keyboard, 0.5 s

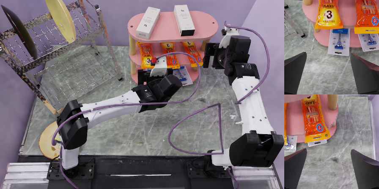R 323 658 582, -2 52 86, 100 0 2, 87. L 55 710 518, -9 30 95, 100 1 9, 87. Camera 958, 1 85 52, 100 -1 0

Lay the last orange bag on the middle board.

-
